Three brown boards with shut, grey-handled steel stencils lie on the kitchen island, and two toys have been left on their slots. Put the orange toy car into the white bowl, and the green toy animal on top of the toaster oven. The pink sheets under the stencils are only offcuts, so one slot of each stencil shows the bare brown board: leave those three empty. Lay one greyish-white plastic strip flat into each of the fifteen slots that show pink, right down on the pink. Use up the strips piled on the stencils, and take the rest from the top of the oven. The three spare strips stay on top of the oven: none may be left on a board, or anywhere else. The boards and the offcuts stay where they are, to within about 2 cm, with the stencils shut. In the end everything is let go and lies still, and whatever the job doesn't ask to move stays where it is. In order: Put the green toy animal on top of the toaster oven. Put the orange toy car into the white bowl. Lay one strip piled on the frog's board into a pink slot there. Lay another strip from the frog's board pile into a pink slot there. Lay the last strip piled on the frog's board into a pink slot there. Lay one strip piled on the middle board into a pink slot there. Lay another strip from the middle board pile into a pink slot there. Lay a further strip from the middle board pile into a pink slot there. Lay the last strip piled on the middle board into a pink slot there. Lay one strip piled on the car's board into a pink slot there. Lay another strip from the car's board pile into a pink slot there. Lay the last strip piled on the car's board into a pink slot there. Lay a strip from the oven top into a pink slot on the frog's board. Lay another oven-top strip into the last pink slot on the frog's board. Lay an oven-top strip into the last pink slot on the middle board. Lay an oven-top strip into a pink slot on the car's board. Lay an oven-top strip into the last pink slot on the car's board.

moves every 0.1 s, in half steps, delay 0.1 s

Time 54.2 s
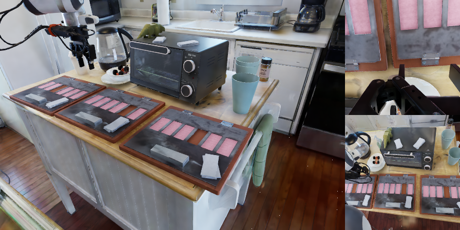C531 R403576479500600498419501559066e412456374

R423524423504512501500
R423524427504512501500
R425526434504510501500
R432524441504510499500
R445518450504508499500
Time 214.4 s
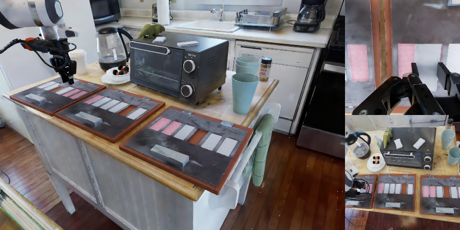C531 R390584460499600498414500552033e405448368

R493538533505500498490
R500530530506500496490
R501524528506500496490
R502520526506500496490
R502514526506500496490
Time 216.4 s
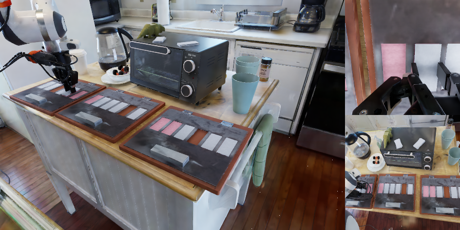C531 R387595465500600500414500552033e408455376

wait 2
R501502498500500500514
R500504500500500500511
R500504500500500500511
R500504500500500500506
hold
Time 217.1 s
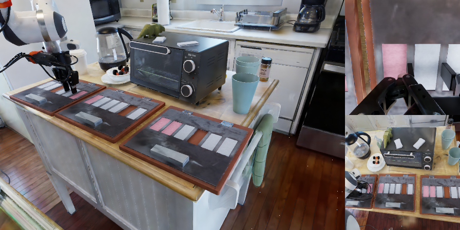C531 R388596464500600500414500552045e408455376

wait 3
R499482502500500500509
R500466500500500500509
R519430494500500500507
R538396481
R566386468498504499500
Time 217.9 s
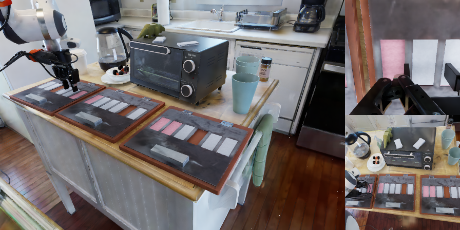C531 R388593466500600501415499553054e408454375

R590390455498508499500
R595414444498510499500
R592434436496512501500
R563458439496508501500
R558462442496508501500
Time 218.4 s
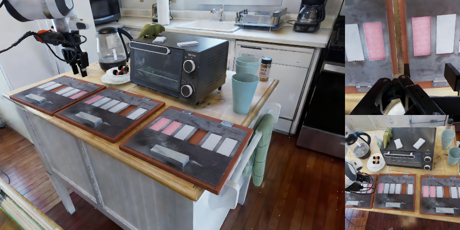C531 R404577464500600501420500559054e406446364

R559460444497508501500
R547464449497506501500
R558460448497508501500
R563458445497510501500
R548464451497508501500
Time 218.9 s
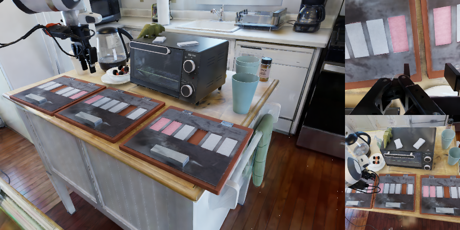C531 R416571460500600501424500565054e405443359

R555462449497508501500
R560460447497510501500
R548466451497508501500
R557462450497508501500
R562460449497510501500
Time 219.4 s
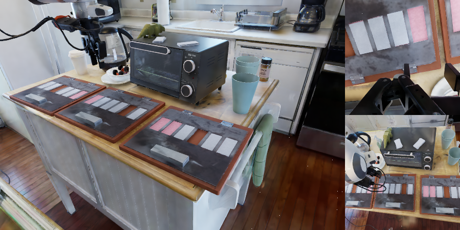C531 R427566456501600501430500571054e403441355

R551466456497508501500
R560462455497508501500
R564458456497510503500
R551464462497506503500
R559460463499508504500
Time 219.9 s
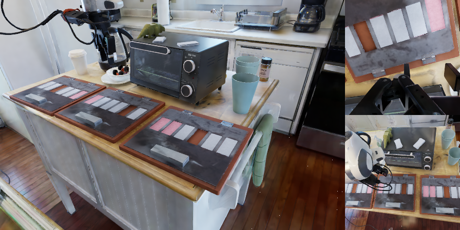C531 R440560450502600500436501577054e401439351

R562458462499510504500
R550464466498508506500
R557460464498508506500
R561458464500510506500
R549464468501506504500
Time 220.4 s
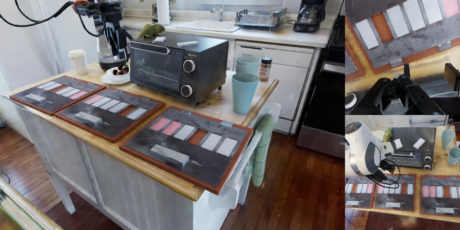C531 R452554446502600500443501582054e402439349

R554462466501508504500
R558460465500510506500
R545466469500508506500
R553462468500508506500
R560462468500508506500
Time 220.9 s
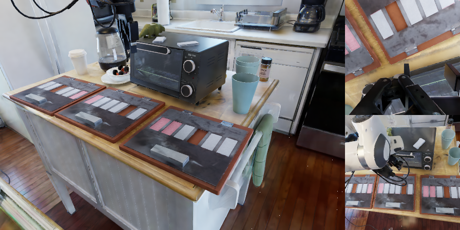C531 R464549442503600500450501586054e403439348

R546468471500506506500
R556468477500508506500
R563470483502510507500
R550478490502506507500
R561484500501508509500
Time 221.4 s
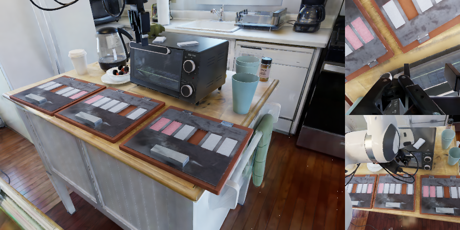C531 R475542439503600500457502590054e405439347

R571488509499510508500
R556494511500508506500
R564496522500512506500
R567500532500514506500
R576500545498516506500
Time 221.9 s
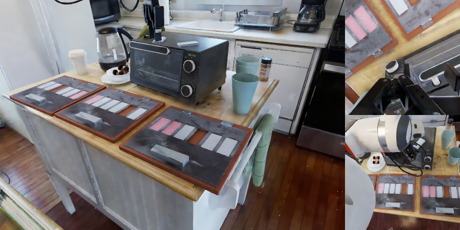C531 R485539440502600501462500592054e412442348

R580504557498516506500
R581508566500510506500
R582510570500506506500
R582512568500502506500
R576514562500500506500
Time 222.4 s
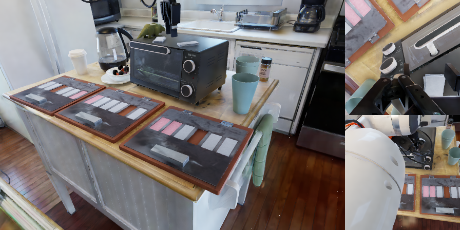C531 R500538449503600500470501595054e425452355

R563514551500500506500
R552522541
R542524531
R534526524
R528524518
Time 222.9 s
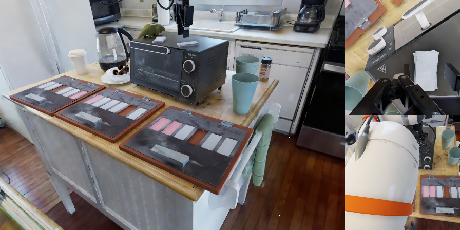C531 R510541457502600500470501595054e434464364

R523520512
R519514506
R514514503
R509514499
R506518496
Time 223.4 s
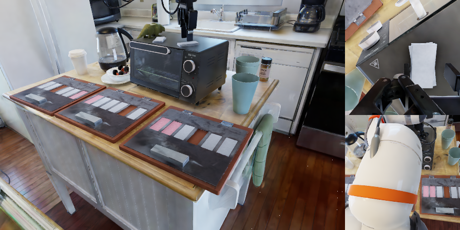C531 R513545460501600500471500596054e437469367

R504518495
R504512493
R506508496
R506504496
R506504496
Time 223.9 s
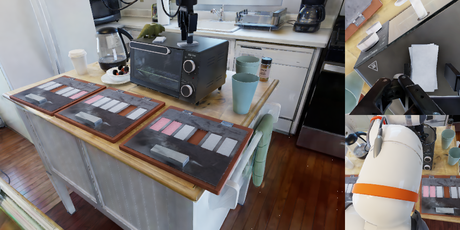C531 R513547460500600499471501596054e437470367

R506504496
R506502496
R503502497
hold
hold
hold
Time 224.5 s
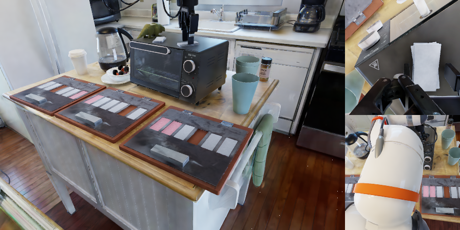C531 R514547460500600499470501595054e437471368

hold
hold
hold
hold
hold
R496500501
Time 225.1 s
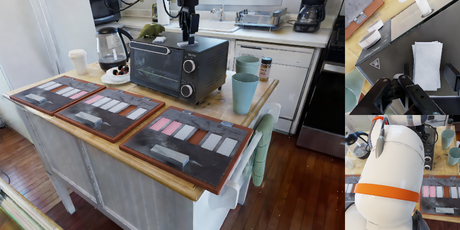C531 R514547459501600499470501595054e438471367

R496500501
R496500501501500503494
R496502501500500500494
hold
hold
hold
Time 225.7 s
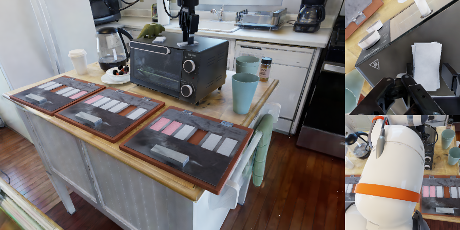C531 R514547460500600500470500595047e438471367

hold
hold
hold
hold
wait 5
R503498499500502500482
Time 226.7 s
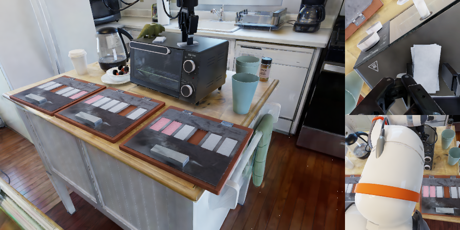C531 R513548460499600500469500595047e438471367

R500498500500502500482
R500498500500502500484
R500498500500500500494
hold
hold
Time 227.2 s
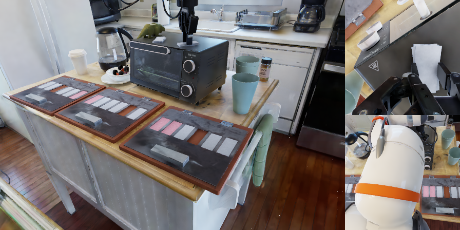C531 R513548460500600500469500595034e437470367

R497482497500502500467
R492462493500500500467
R470452475500500500467
R447448457
R447462457
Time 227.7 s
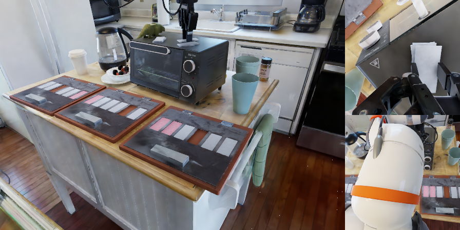C531 R513544459500600501469500595034e436468366

R434474446497496501490
R427486441500492500490
R417496434502486501490
R411498425502482501490
R409498420500480500490
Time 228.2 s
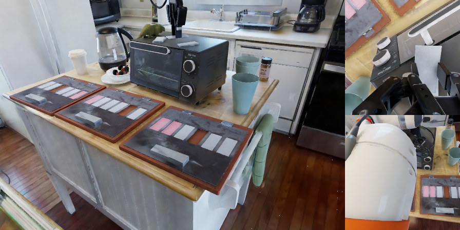C531 R502540452500600499466500594034e429456358

R406498421501478498490
R403502431501478498490
R402504439503476499490
R402510454503476499490
R402514466503476497490
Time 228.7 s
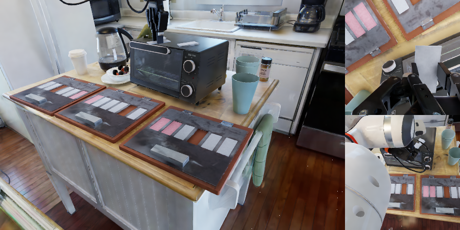C531 R485542441499600498456501590033e417444349

R404520484505476498490
R406524497505476498490
R412526510505476498490
R416528518505478498490
R418528525506476500490
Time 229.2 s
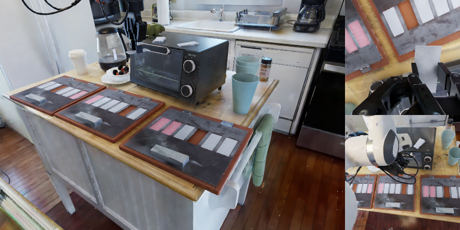C531 R468549438499600497445502583033e406439347

R416526530506476500490
R414526534506476500490
R416524537507476498490
R416524537507476498490
R416524537507476498490
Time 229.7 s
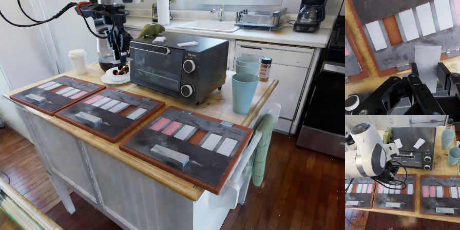C531 R451557442499600497435501576033e402439348

R418524535505476498490
R419524538505476498490
R421524539505476498490
R423526541505476498490
R421530545505476498490
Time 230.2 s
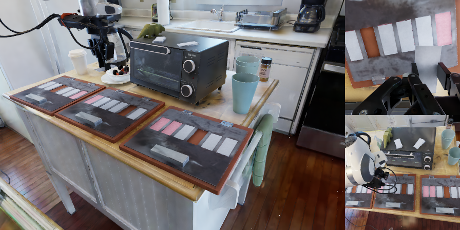C531 R435565445499600498426501567033e400439350

R421534547505478498490
R417536550506478500490
R417538552506480500490
R417538552506482502490
R416538554506482502490
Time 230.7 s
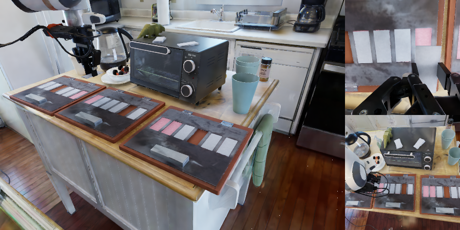C531 R420572448500600498417502556033e401440353

R414540553506488502490
R416542554504492501490
R421550551
R434552549
R454544548
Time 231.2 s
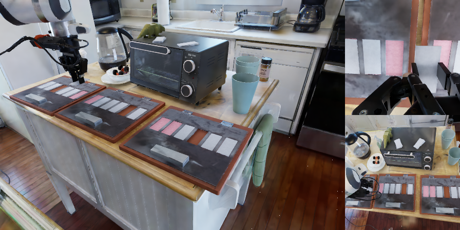C531 R404581452501600498414502550033e404443360

R472542545
R487538544
R493536544506502500490
R494534542
R494528542
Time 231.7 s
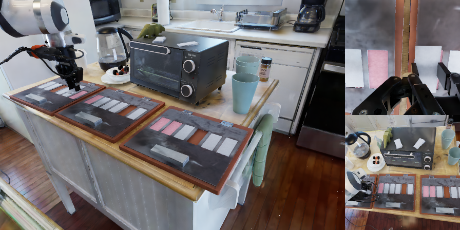C531 R398589453500600498414501550033e407447365

R497518541
R499514540
R501514540
R503516539
R504520537
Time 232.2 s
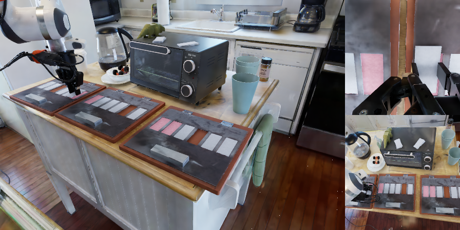C531 R397593453500600498414501551033e409449368

R502516537
R502510537
R502504537
R504500537
R504500537
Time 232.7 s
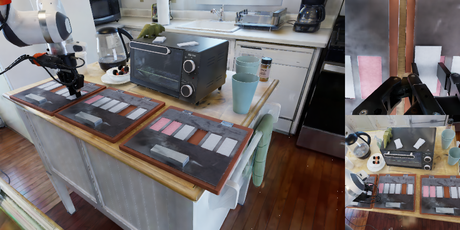C531 R397595454499600498414500551033e410451370

R502500532
R501502522
R501502511
hold
hold
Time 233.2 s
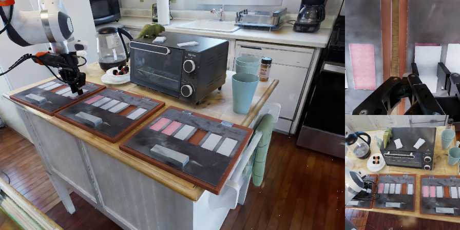C531 R397595458500600500414500551033e410452371

R501500496
R501498496
R499498496
R499498496
R499498496
R499498496
R499498496
R499498496
R499500496
R498500495498502499490
R498500495
R498500495
R498500495
R499500496
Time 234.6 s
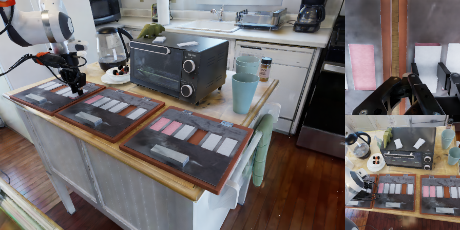C531 R397596459500600500414500551033e410452372

hold
hold
hold
hold
R500500500500500500514
R498502499500500500511
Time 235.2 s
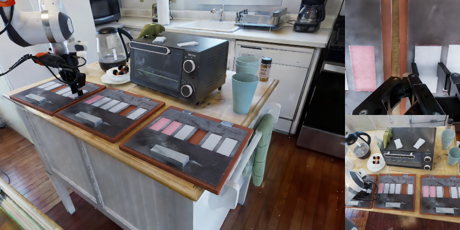C531 R397596458500600499414500552033e410452372

R498502499500500500511
R500502500500500500505
hold
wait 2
R502488501502500501509
R502474501502500501509
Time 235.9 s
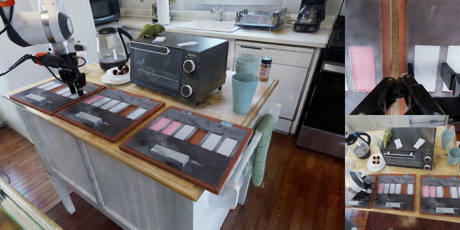C531 R397596458500600499414500552045e410452371

R516440497502500501507
R529408491
R556394479499504502500
R581394468500506500500
R591412461500508500500
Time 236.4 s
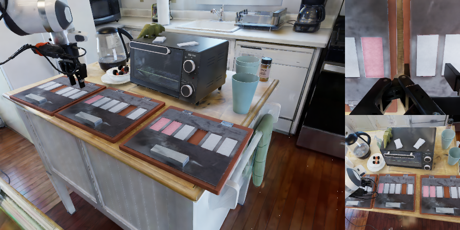C531 R401585459500600500416500554054e407448366

R590430459500510500500
R564452467499506502500
R559458469499506504500
R560458472501506504500
R550464477501504504500
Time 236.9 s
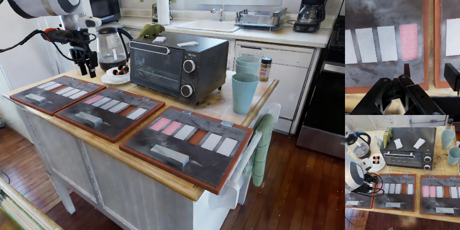C531 R417574454502600499420502561054e403442357

R561460476501506503500
R565456476501508503500
R553462480501506503500
R561456481501506504500
R568454481501506504500
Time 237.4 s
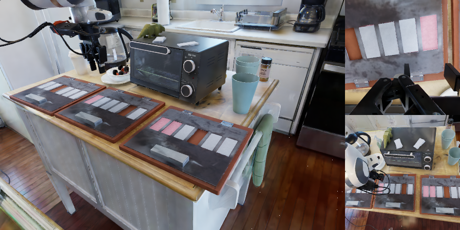C531 R428569449502600499425502566054e401440353

R558458486502504505500
R566456487502506505500
R570454486502506505500
R561460489502506505500
R567456489502506505500
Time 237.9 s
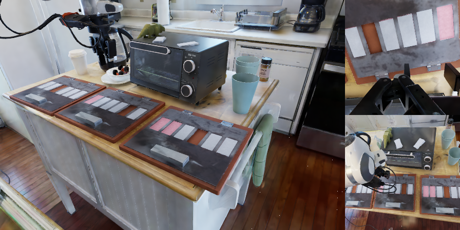C531 R440562445502600499430502571054e400438350

R572454487502506505500
R560460491502504505500
R565456488502506505500
R570454486502508505500
R558460490502506505500
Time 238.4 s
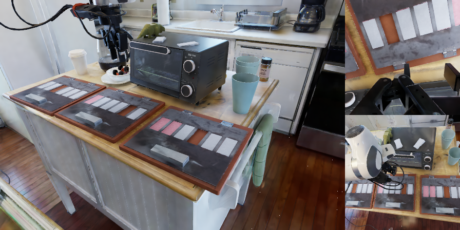C531 R452556442503600498435503576054e400438348

R567456489504506506500
R572456489504506508500
R561462489504504508500
R567460489504506508500
R573460491504506508500
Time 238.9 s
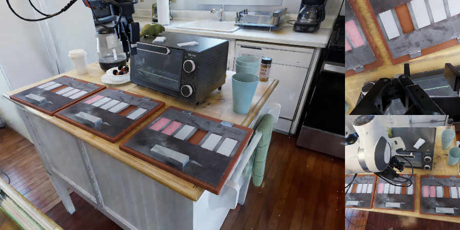C531 R464549439503600498440503580054e402438347

R561466495504504508500
R570468501504506508500
R578472508506506508500
R568482513506504508500
R578486520504506508500
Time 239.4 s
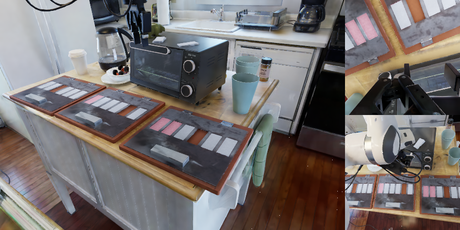C531 R475542436503600498446503584054e404439346

R587490530504508508500
R573496529502506507500
R579500540502508507500
R582504549502510507500
R590506565502512505500
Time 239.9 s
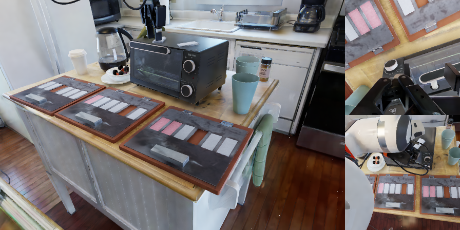C531 R486538438502600499450502587054e413442348

R595510575502514505500
R598516578502510505500
R599520580500506506500
R595524575500504506500
R589528568502502507500
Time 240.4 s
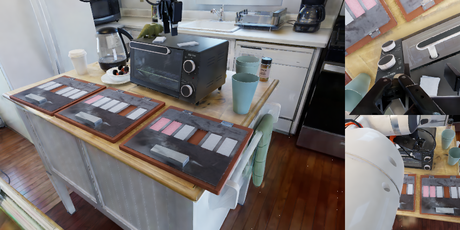C531 R500537449502600499455502589054e425451355

R579532559502502505500
R560528542
R548534531
R541536522
R538538517
